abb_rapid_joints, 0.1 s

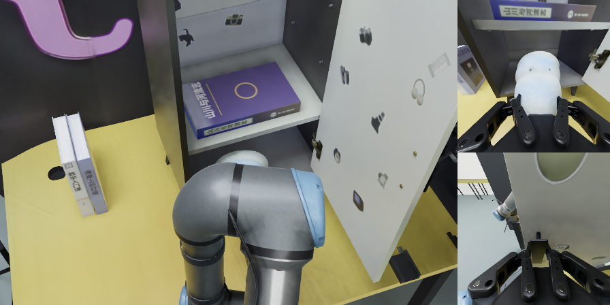R joints -78 -56 -123 -77 144 -74, 268 -223 557, -2 82 -57, 100 3 0, 33. L joints -116 -140 -132 69 106 -7, 498 45 201, 92 -15 -37, -16 -99 0, 65. Camera -190 322 1307, 60 -20 -77, -32 -95 0
T_ROB_R: MoveAbsJ [-78.4,-56.0,-122.8,-77.1,144.0,-73.8], vmax, fine, tool0;
T_ROB_R: g_MoveTo 32.7;
T_ROB_L: MoveAbsJ [-116.4,-139.8,-132.1,69.5,106.1,-7.3], vmax, fine, tool0;
T_ROB_L: g_MoveTo 65.3;

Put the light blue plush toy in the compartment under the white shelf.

T_ROB_R: g_MoveTo 0.0;
T_ROB_L: MoveAbsJ [-115.9,-139.7,-129.9,67.2,105.6,-7.0], vmax, fine, tool0;
T_ROB_L: g_MoveTo 25.6;
